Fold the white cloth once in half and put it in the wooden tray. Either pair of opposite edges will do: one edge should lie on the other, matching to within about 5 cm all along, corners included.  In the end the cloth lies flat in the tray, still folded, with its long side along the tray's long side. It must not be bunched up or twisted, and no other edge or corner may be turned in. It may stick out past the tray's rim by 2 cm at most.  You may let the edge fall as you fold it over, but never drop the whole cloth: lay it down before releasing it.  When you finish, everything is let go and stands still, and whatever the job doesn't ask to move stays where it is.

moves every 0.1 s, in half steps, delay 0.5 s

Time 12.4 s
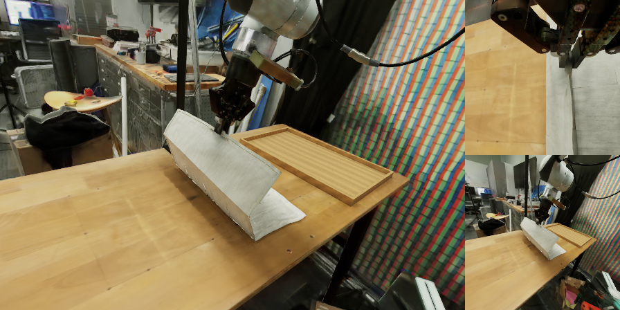C526 R498556396470593478428463442009e575455311

R535530541489494509491
R538538544496494502491
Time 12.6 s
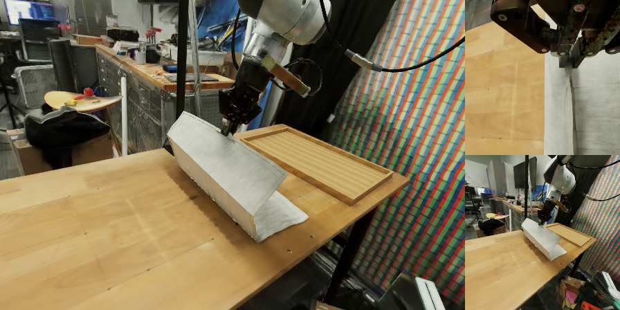C526 R503559398464589473431455444009e575456314

R543544548503494494491
R538536541504494493491
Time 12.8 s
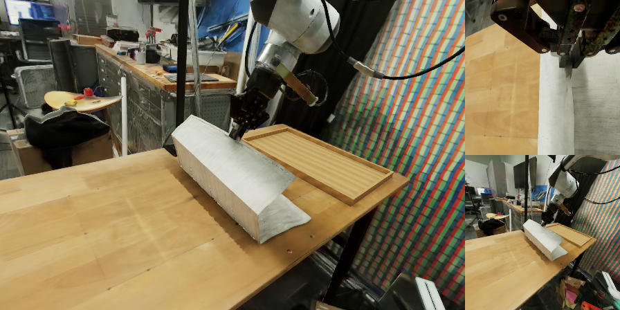C526 R507562401460586470433450446009e576458318

R544546546512494484491
R553556552519494474491
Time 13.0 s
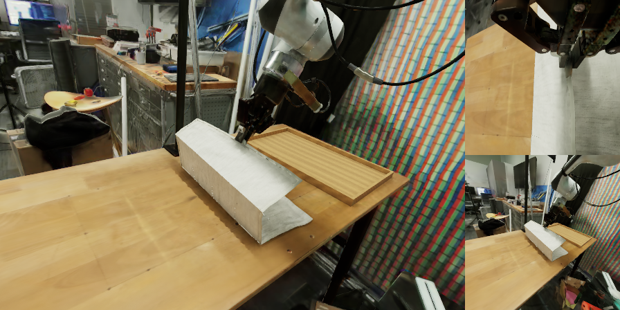C526 R512566404458585467435447446009e576460322

R547548546517496475491
R540546537517496475491
